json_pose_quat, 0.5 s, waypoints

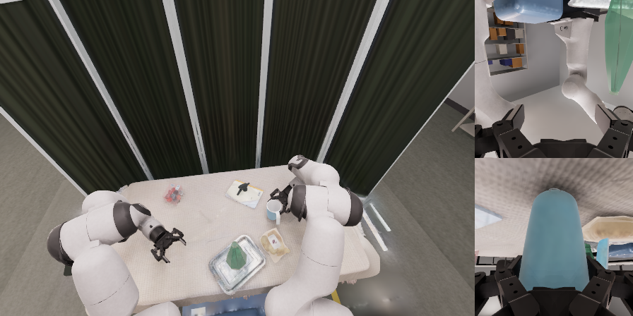R 494 -281 92, -39 78 -49, -90 -44 1, 73. L 283 205 189, -69 -71 12, 72 -70 0, 85. Camera -50 -62 1107, 68 -4 -73, -10 -99 -4
{"right": {"position": [0.494, -0.281, 0.092], "rotation": [0.265, -0.732, 0.455, 0.432], "gripper": 0.073}, "left": {"position": [0.283, 0.205, 0.189], "rotation": [0.292, 0.612, 0.259, -0.688], "gripper": 0.085}}

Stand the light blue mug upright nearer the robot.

{"right": {"position": [0.493, -0.280, 0.087], "rotation": [0.263, -0.734, 0.456, 0.429], "gripper": 0.085}}
